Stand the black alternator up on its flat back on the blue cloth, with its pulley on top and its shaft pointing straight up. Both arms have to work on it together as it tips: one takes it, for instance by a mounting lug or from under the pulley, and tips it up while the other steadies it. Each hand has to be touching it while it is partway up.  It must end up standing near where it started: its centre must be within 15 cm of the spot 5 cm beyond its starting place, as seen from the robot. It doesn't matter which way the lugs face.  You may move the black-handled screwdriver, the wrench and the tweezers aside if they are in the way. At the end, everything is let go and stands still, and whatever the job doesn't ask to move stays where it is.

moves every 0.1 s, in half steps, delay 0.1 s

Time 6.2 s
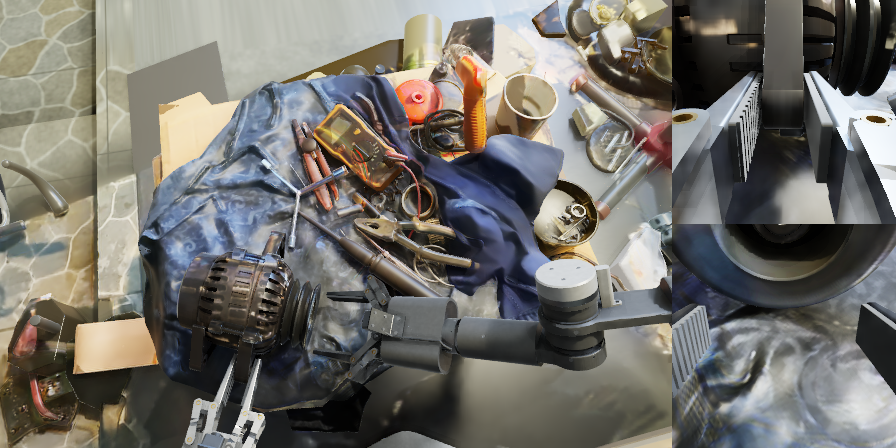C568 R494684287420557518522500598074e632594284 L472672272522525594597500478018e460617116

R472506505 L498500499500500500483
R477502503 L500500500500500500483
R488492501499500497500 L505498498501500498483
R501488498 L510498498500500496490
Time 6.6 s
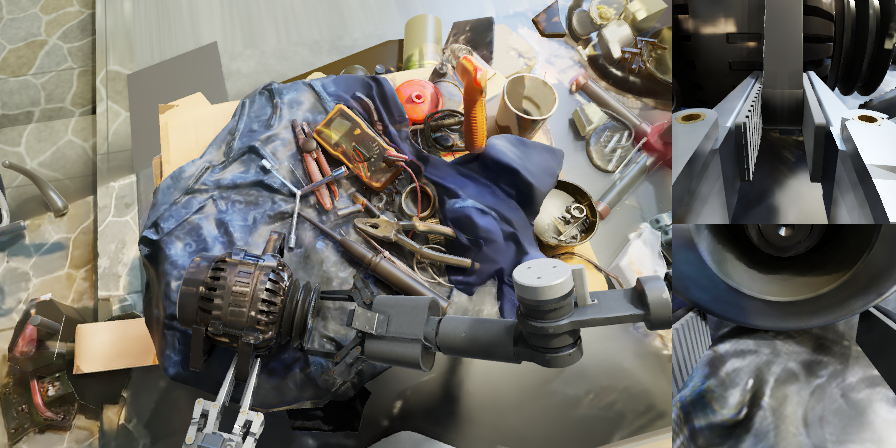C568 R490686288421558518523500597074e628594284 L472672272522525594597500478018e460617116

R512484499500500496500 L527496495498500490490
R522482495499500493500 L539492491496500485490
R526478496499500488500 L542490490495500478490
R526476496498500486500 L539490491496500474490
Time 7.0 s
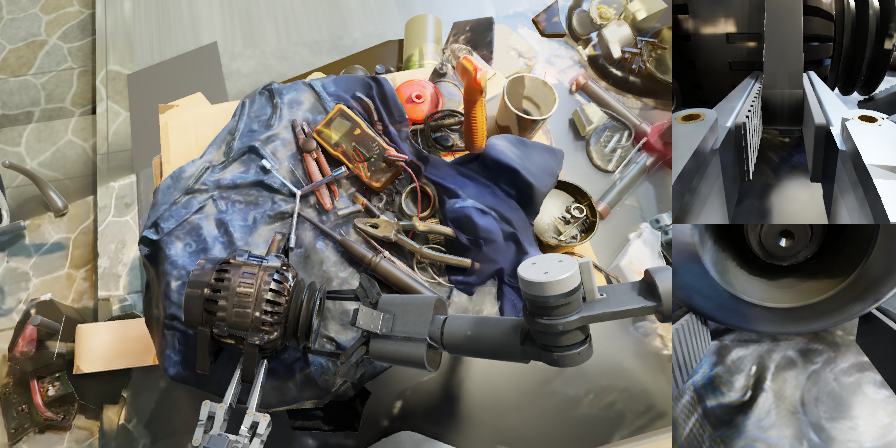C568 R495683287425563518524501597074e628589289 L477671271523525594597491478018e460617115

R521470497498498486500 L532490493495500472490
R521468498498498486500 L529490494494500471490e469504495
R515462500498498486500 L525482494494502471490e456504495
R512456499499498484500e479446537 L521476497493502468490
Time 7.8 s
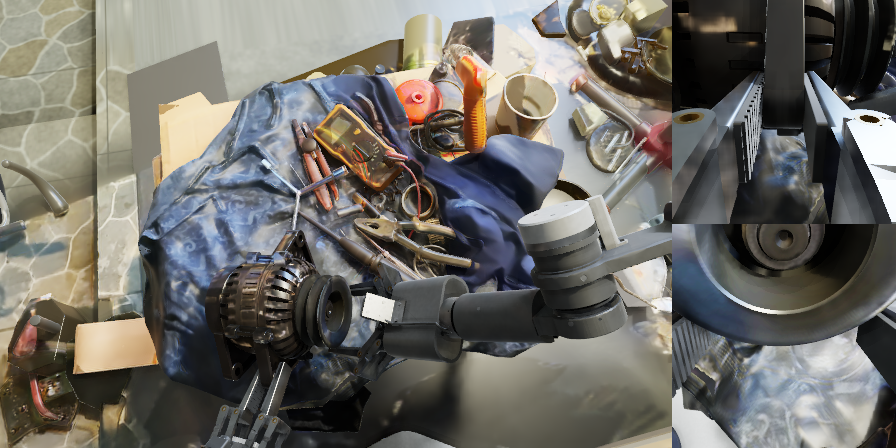C568 R501670286444582513524500597075e617567304 L482665270533521592583448482019e444618115

R458448510498498481500 L466482507490502460490
R453452512496498480500 L461482509490502458490
R447456511496498480500 L458488510491500461490
R444458512496500480500 L458490510491500461490
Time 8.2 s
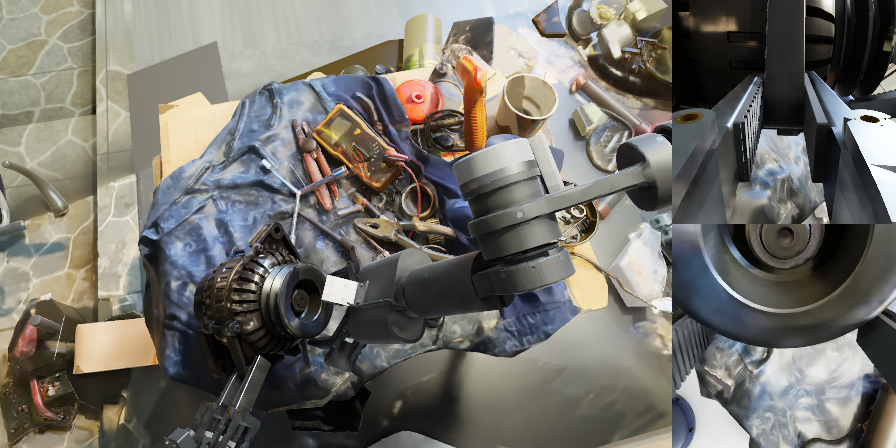C568 R494661287458590509523500597075e601557306 L475661271539516591564425485019e429617118

R443464509496500480500 L461492509491500461490
R441468508498500481500e414488472 L460494510491502463490
R442474507498500481500e415496464 L463500509493502468490
R444480503494500484500 L465502508494500471490
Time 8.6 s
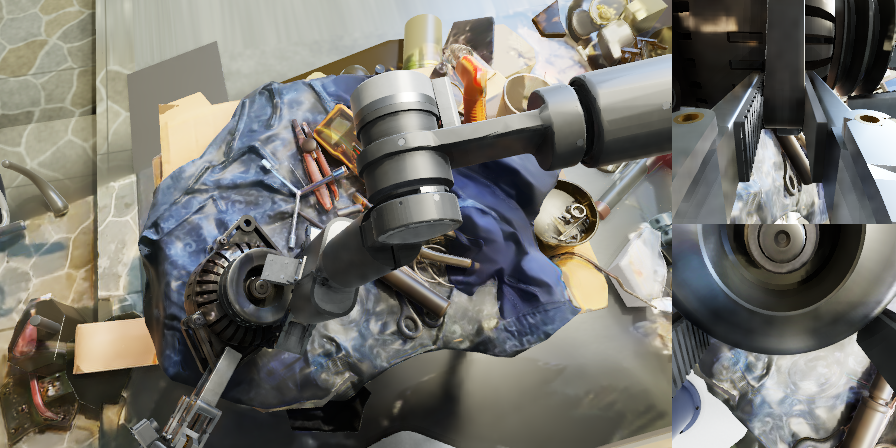C568 R483655290472596507522499597075e584552301 L467660273543509590540409490019e417615124

R448486503494500484500 L471502506494500471490
R454488503496502485500 L473504505495502473490
R468484498499500493500 L475506506495502478490
R482480496 L478508505494500480490
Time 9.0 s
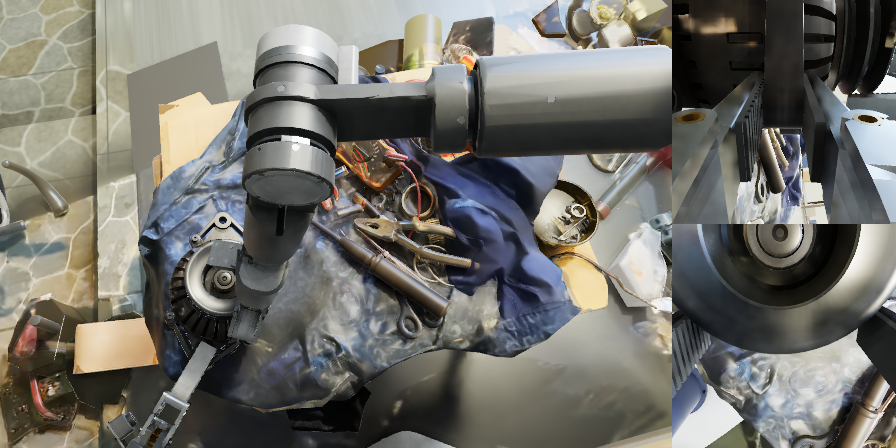C568 R475652291481598505523500597075e572551295 L460660275544504590519402496018e410614129

R511470496 L482508505496500480490
R530460492e533496524 L485508504497500483490
R549460494e550496534 L487506505497500488490
R558462489 L489506504498502490490
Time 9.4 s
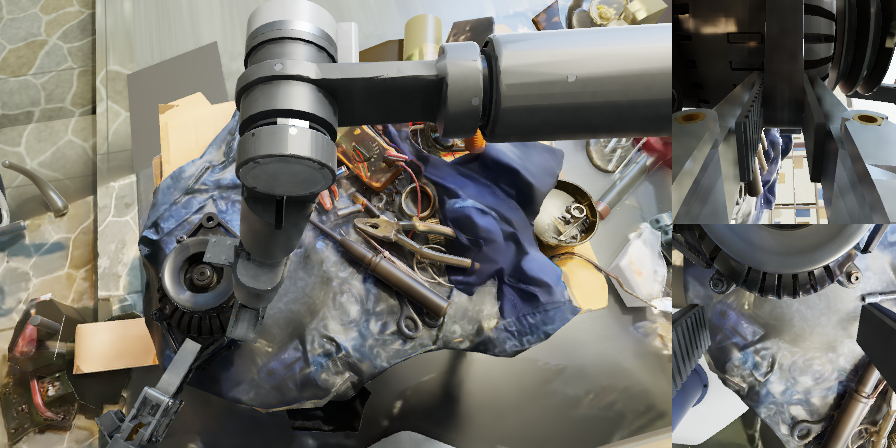C568 R480645289481598505523500597075e575548297 L457662276544501590504400499018e407613133

R553474495 L492504503500502491490
R538484500 L495504502501500494490
R520494500
R506498501
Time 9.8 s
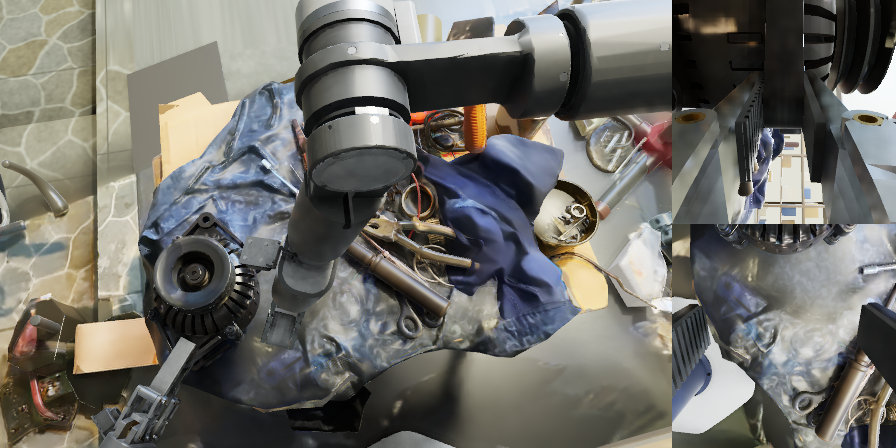C568 R488641288481598505522500597075e582547302 L456662276545499590499400499018e406613135

hold
hold
L500500500500500500528
L500500500500500500528
L502500501500500500525
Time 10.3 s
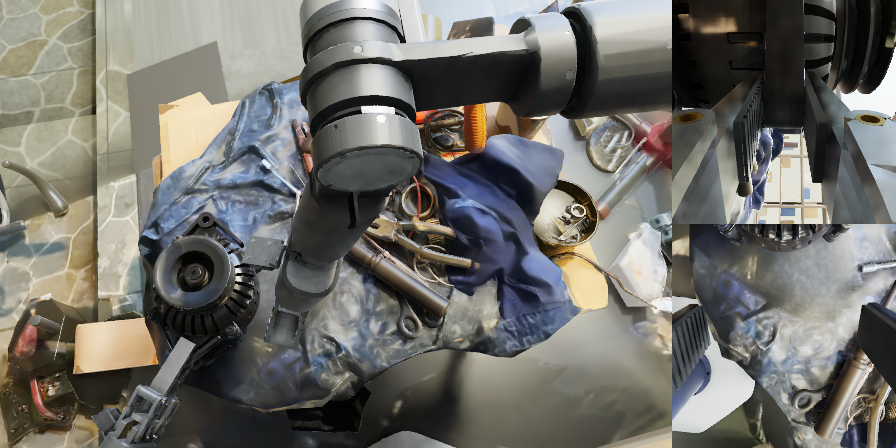C568 R488641288481598505522500597075e582547302 L456662276545499589499400499037e407613135

L502500501500500500508
hold
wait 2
L497500488
L492500474
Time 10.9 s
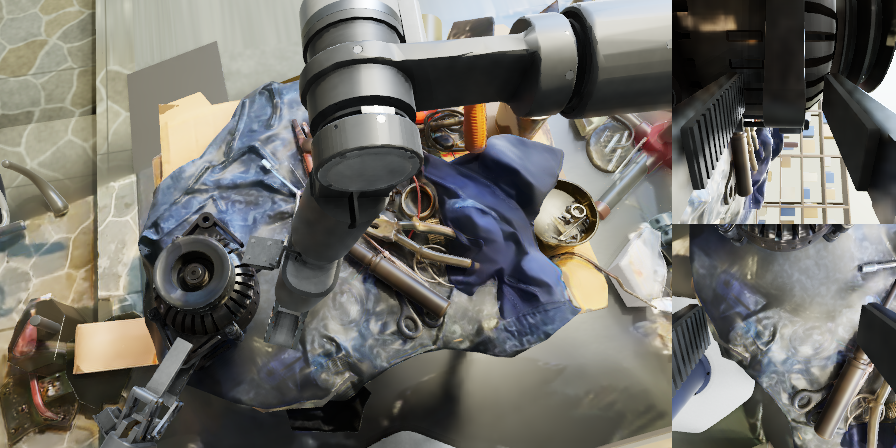C568 R488641288481598505522500597075e582547302 L456662276545499589499400499044e406612133

L488500449
L481500430
L482500433
L485498445
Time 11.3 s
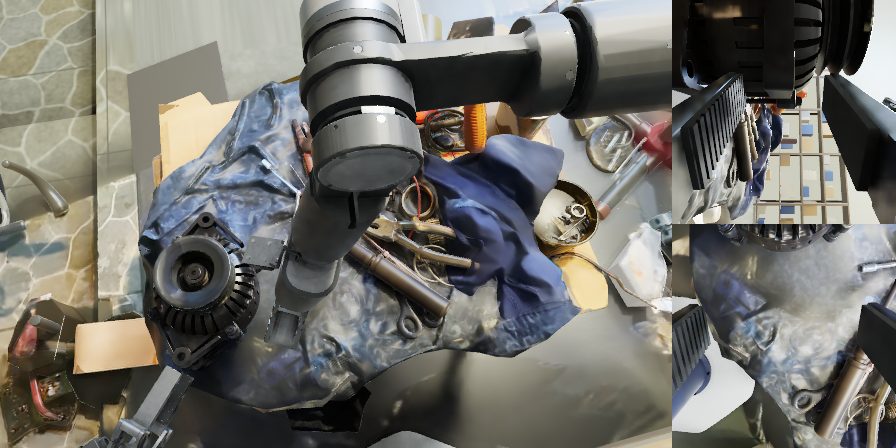C568 R488641288481598505522500597075e582547302 L453661264545499589499400499044e404610126

L494498471
L498502490
hold
hold
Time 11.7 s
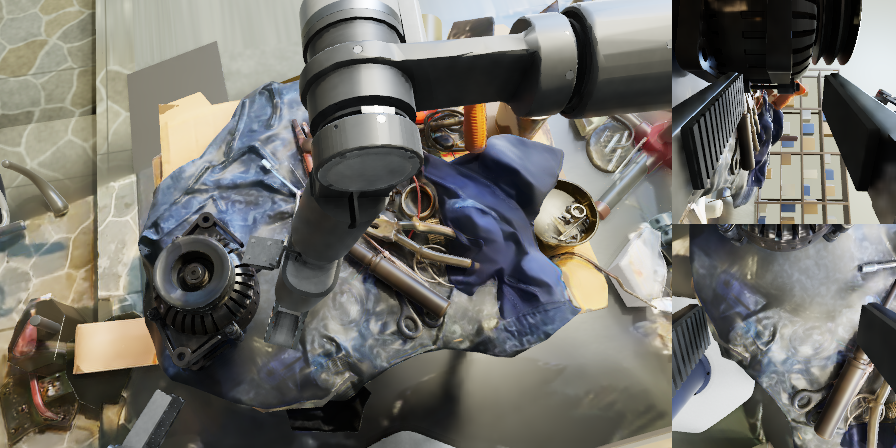C568 R488641288481598505522500597075e582547302 L452661261545499589500400499044e403609122

hold
hold
hold
hold
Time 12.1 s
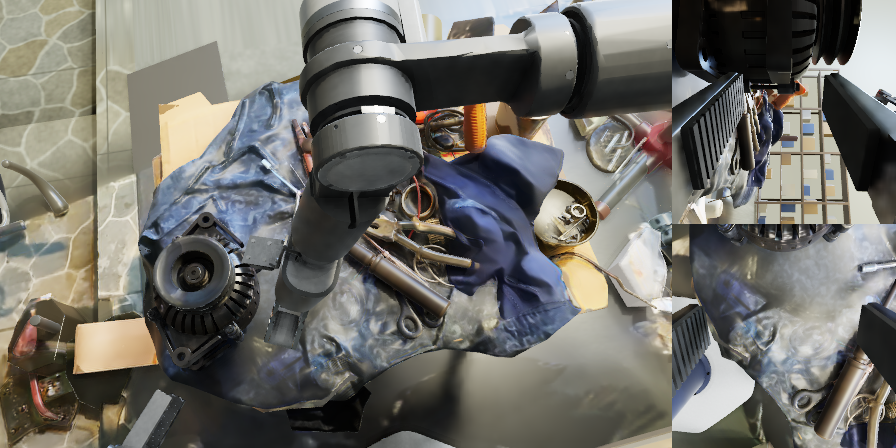C568 R488641288481598505522500597075e582547302 L452661261545499589500400499044e403609122

hold
hold
hold
hold
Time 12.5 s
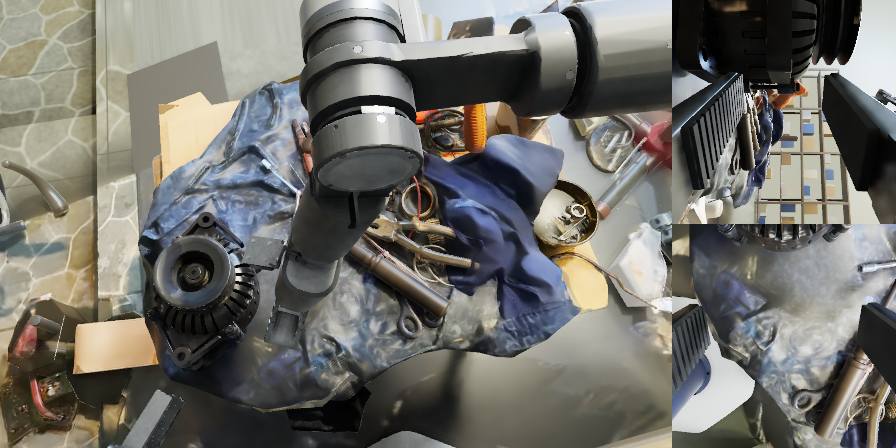C568 R488641288481598505522500597075e582547302 L452661261545499589500400499044e403609122

hold
hold
hold
hold
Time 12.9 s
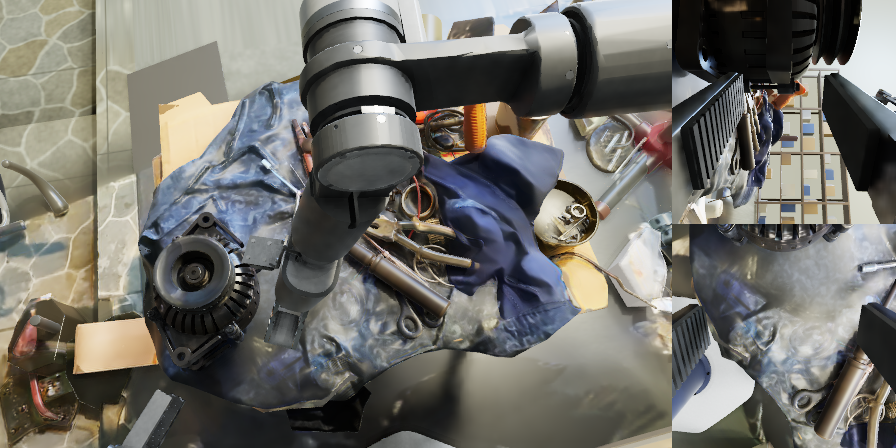C568 R488641288481598505522500597075e582547302 L452661261545499589500400499044e403609122

done
